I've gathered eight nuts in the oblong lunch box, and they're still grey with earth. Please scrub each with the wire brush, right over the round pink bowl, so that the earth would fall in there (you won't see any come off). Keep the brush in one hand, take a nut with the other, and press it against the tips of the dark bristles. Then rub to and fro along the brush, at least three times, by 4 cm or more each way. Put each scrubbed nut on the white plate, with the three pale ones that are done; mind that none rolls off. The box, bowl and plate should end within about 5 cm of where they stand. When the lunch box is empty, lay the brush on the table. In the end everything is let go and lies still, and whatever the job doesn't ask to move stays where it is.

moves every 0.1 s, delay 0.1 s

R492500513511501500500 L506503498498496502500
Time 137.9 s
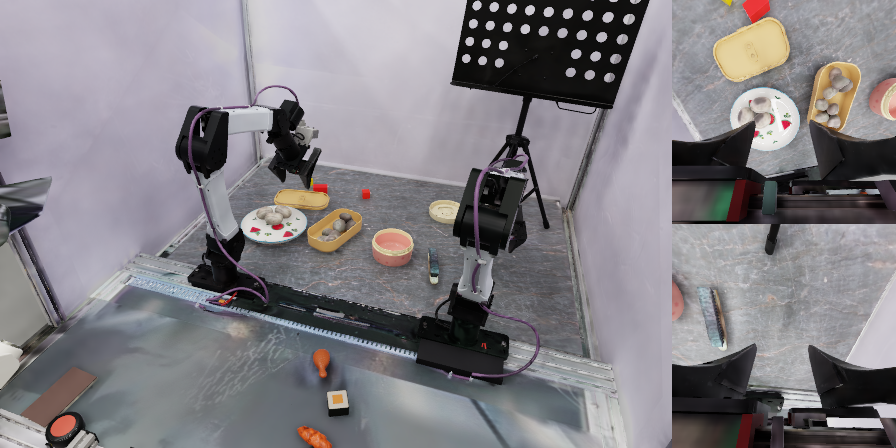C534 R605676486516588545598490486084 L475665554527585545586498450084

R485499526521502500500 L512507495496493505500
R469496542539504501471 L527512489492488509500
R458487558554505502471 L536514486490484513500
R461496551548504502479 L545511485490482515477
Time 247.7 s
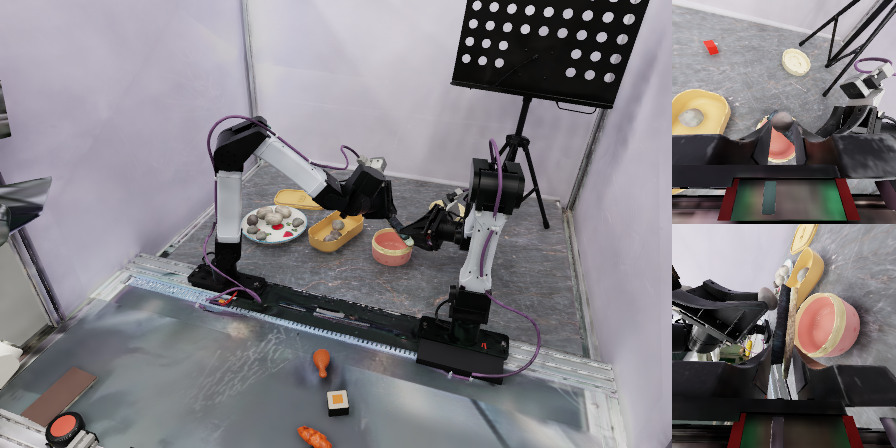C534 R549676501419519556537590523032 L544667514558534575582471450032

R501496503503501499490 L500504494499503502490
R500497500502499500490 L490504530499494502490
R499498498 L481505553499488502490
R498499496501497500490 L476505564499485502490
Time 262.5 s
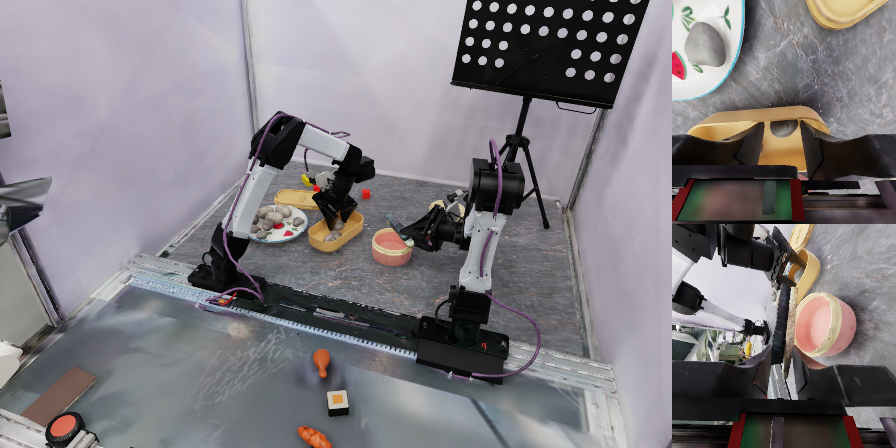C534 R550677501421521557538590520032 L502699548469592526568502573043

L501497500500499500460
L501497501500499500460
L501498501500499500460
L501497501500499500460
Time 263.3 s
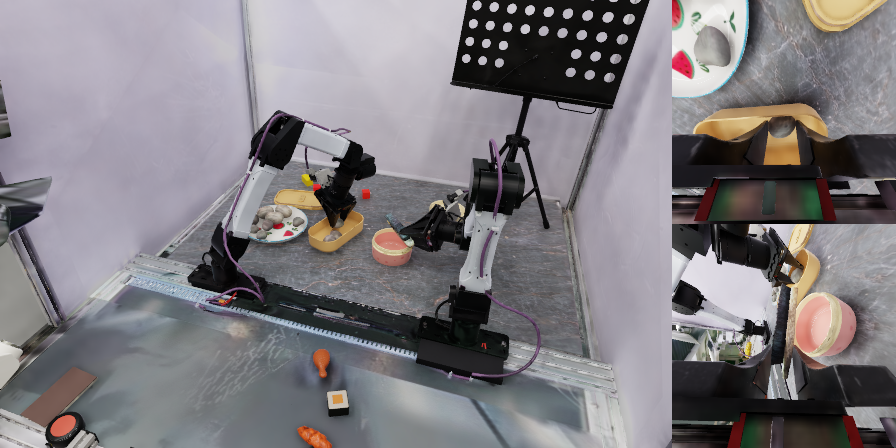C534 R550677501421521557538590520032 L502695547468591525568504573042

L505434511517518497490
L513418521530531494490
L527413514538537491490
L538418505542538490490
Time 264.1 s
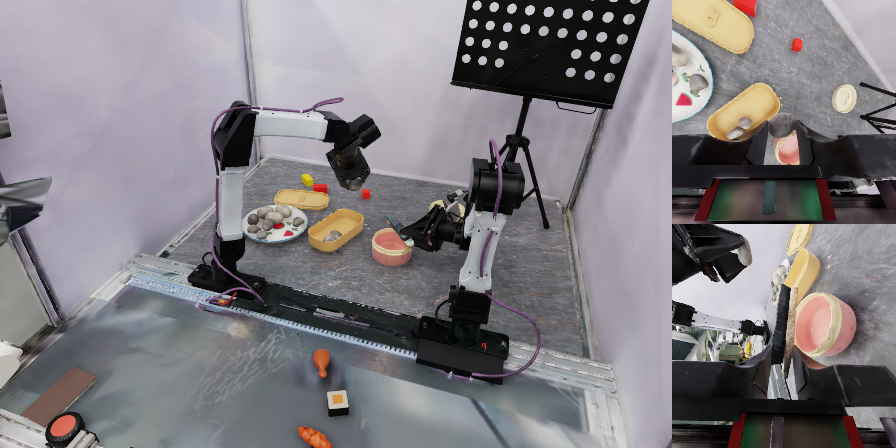C534 R550677501421521557538590520032 L522657539514566574593466513042

L567464468538533490490
L564467470537533489490
L546496477528527495490
L531522481519522502490
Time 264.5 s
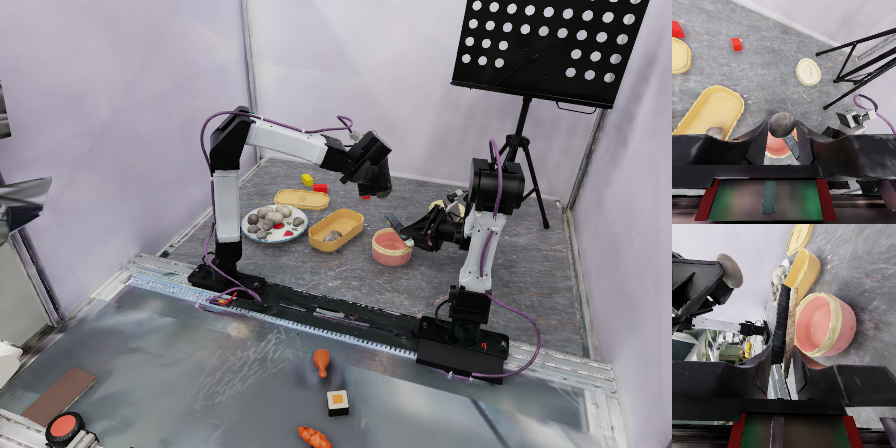C534 R550677501421521557538590520032 L540655525545543579589466468042

L518520492512513502490
L513514497507507501490
L512505500505504498490
L510501500503503496490
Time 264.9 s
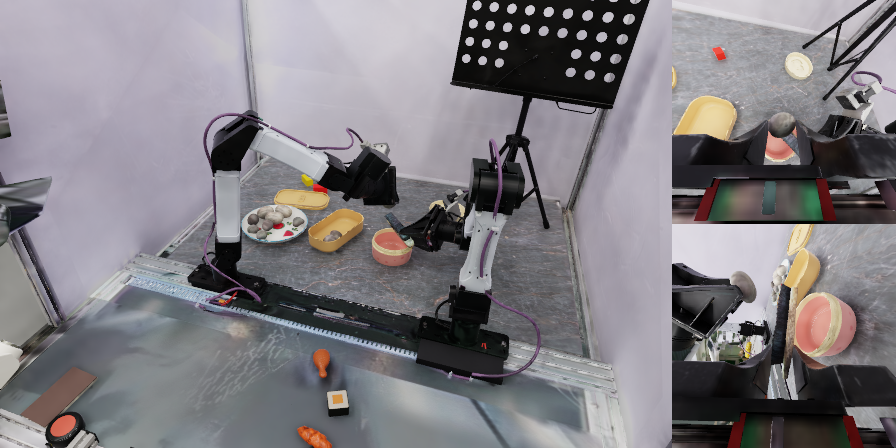C534 R550677501421521557538590520032 L542659523550539578587474458042

L508502500502502497490
L507505500502502497490
L506505499501502498490
L505504499
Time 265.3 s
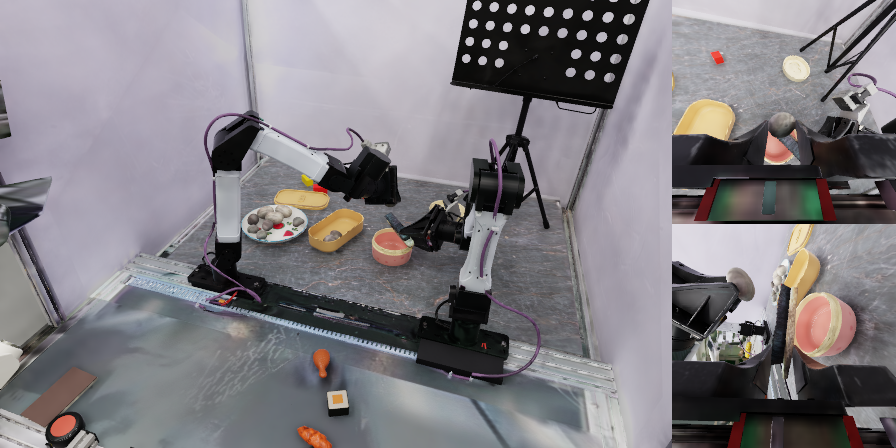C534 R550677501421521557538590520032 L543660524551537578586474456042

L505500499
L504496500500501497490
L502497500
hold
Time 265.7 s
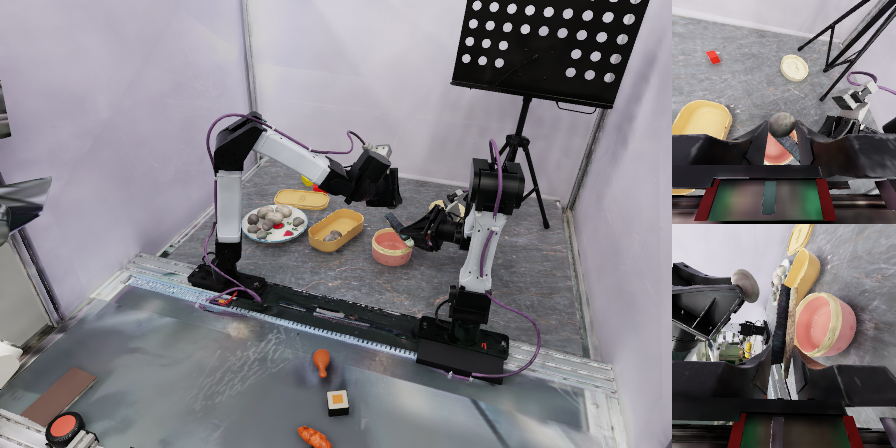C534 R550677501421521557538590520032 L544660523553536577585472455042

hold
hold
hold
L497504491500501499490
L495508481500503498490
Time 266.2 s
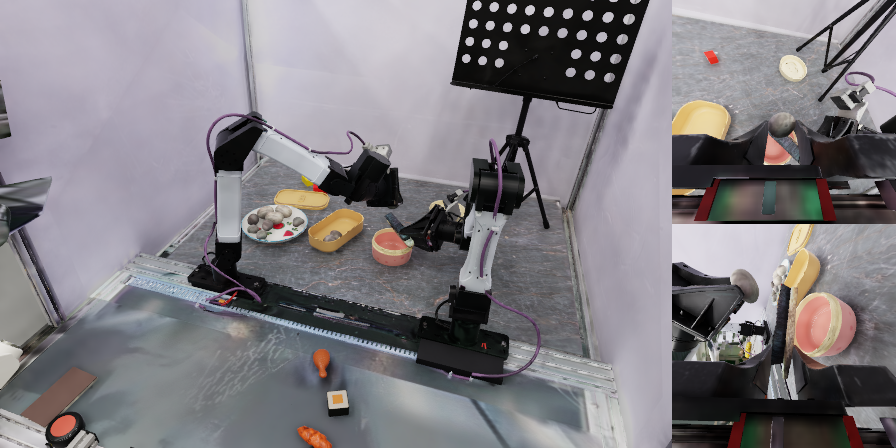C534 R550677501421521557538590520032 L544660523553536577585472455042

L498513473500505498490
L503510470501506496490
L507502479501504495490
L507501488501502496490
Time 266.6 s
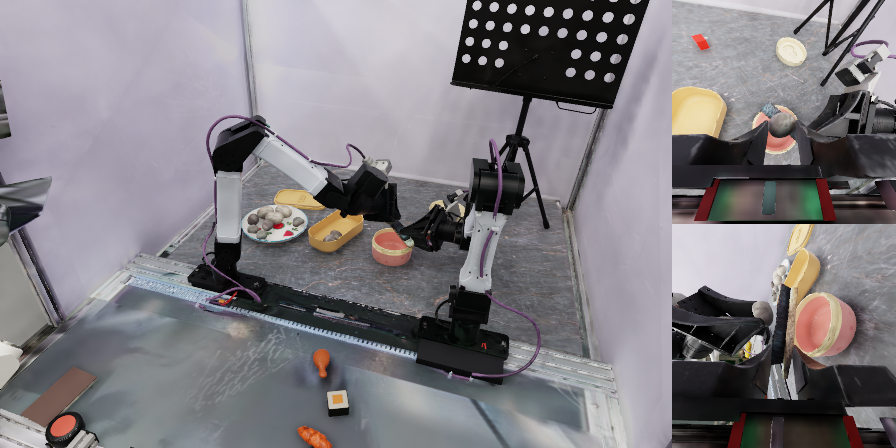C534 R550677501421521557538590520032 L543668514558537572581474448042

L504499497
L502500500
hold
hold
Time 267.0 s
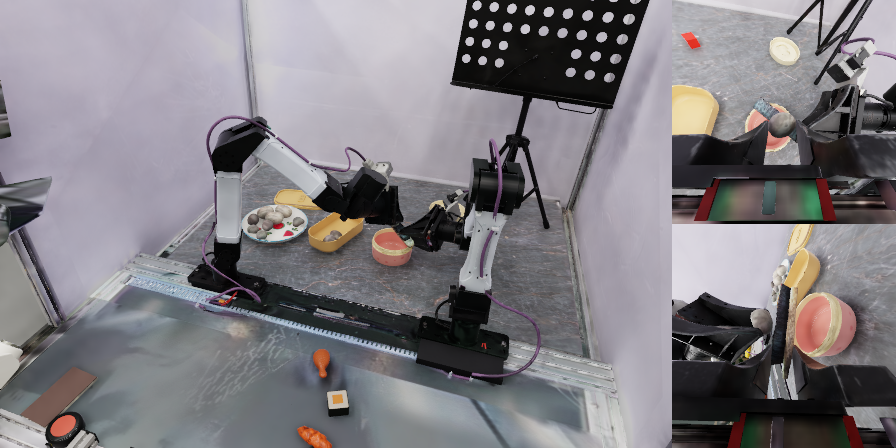C534 R550677501421521557538590520032 L544667513560536572580472447042

hold
hold
hold
hold
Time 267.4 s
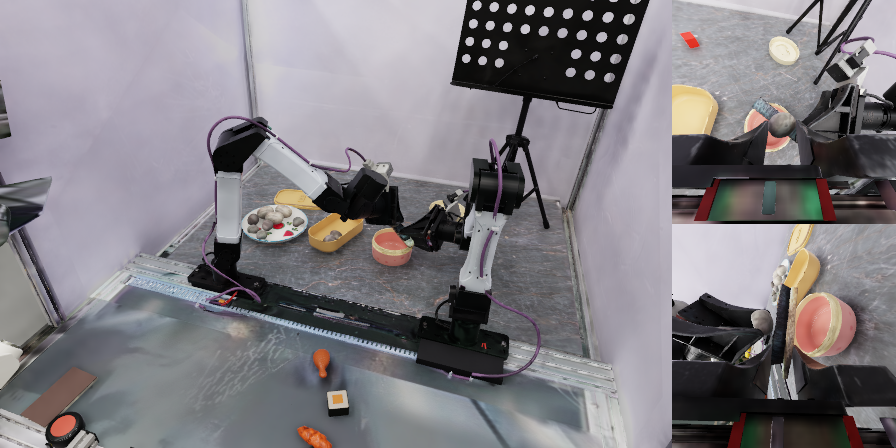C534 R550677501421521557538590520032 L545668513560536572580472447042

L499499502
L499499502
hold
hold
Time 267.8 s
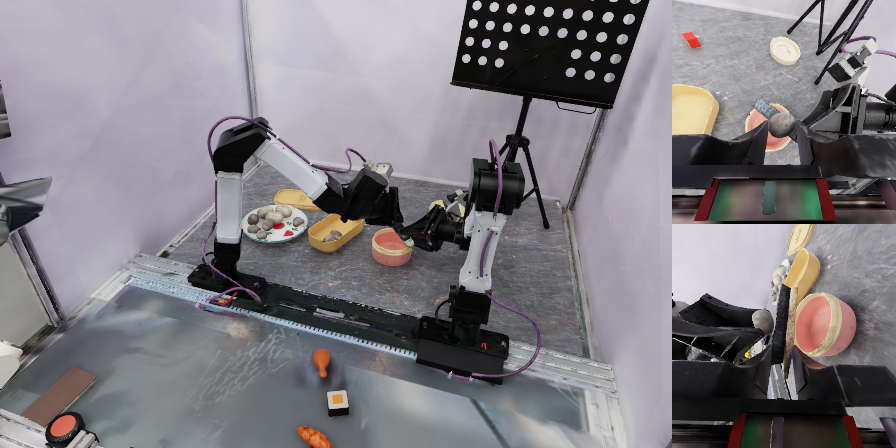C534 R550677501421521557538590520032 L544668513559536573581473448042

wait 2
R500495502504500499490
R500489505509499499490
R499492502507498500490 L497500510499498499490
R499496499503498500490 L494500519499495500490
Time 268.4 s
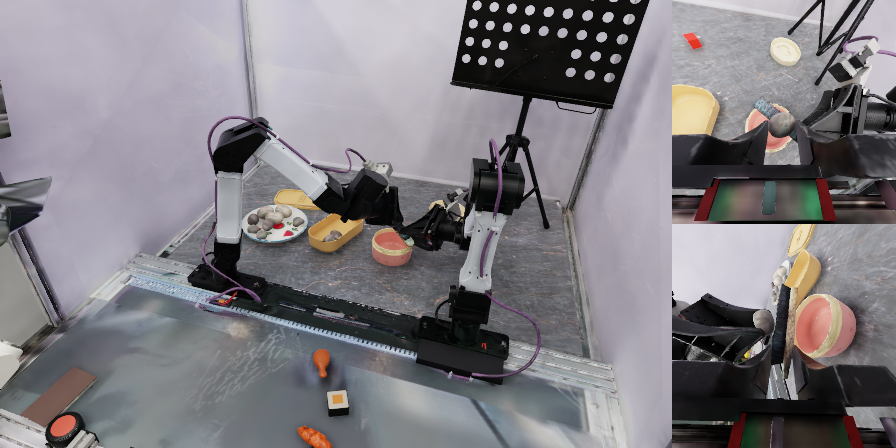C534 R550676502421519558539589523032 L544667513559535573581472448042

R498499495500497501490 L487501536499491500490
R497500493499496502490 L480501552499487500490
R497499496500497501490 L484502540499490501490
R498498498501498501490 L492502517499496501490
